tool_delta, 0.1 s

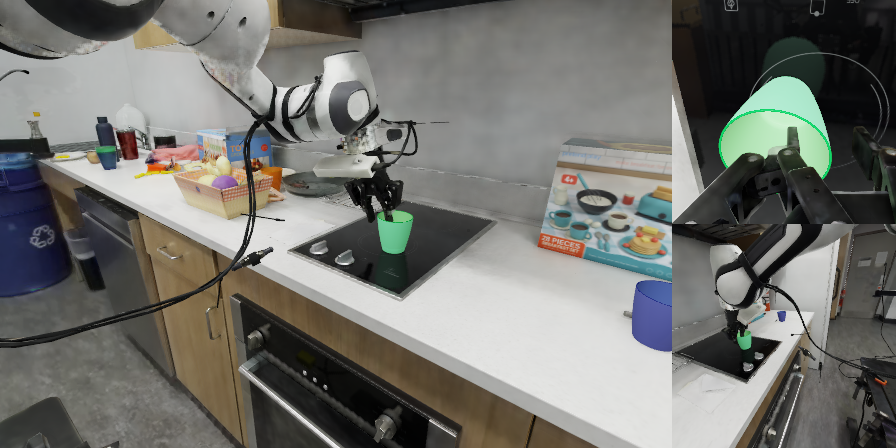R 97 282 750, 25 96 11, -76 12 63, 44. Camera 350, 0 37 93, 100 1 0

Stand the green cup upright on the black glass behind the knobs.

R501500441500499500501
